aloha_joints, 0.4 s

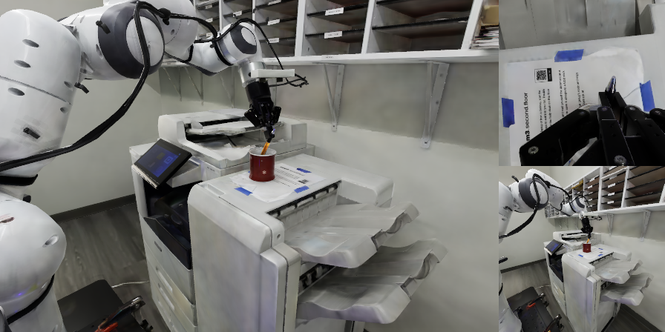R joints 15 28 -4 -69 -22 86 -64, 660 29 160, -10 -44 -89, -97 26 -2, 10. Camera 10 -454 347, 71 62 -34, 66 -75 1
[0.258, 0.492, -0.066, -1.197, -0.381, 1.501, -1.123, 0.12]

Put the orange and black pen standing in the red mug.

[0.325, 0.658, -0.070, -1.058, -0.486, 1.428, -1.106, 0.01]
